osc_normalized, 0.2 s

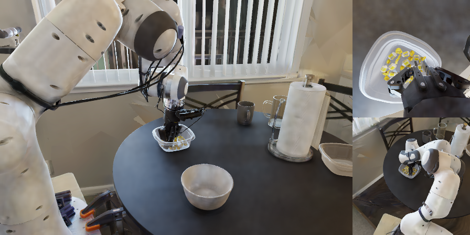R 525 276 18, -19 -6 -98, -93 -31 20, 24. Camera 46 -503 541, 51 76 -39, 83 -56 0

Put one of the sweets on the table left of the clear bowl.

[0.002, 0.002, 0.001, 0.000, 0.000, 0.000, 0.45]
